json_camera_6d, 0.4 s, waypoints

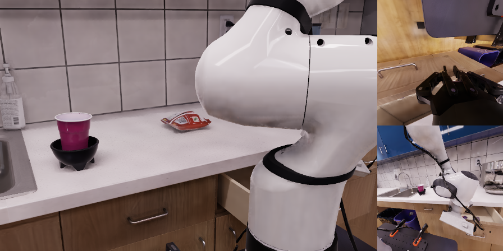R 239 190 882, -36 89 29, -85 -18 -49, 28. Camera 568, 0 -96 -29
{"arm": {"position": [0.239, 0.190, 0.882], "rotation": [0.382, 0.425, -0.821, -0.851, -0.183, -0.491], "gripper": 0.028}}

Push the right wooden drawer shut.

{"arm": {"position": [0.214, 0.198, 0.968], "rotation": [0.345, 0.621, -0.704, -0.806, -0.188, -0.561], "gripper": 0.028}}
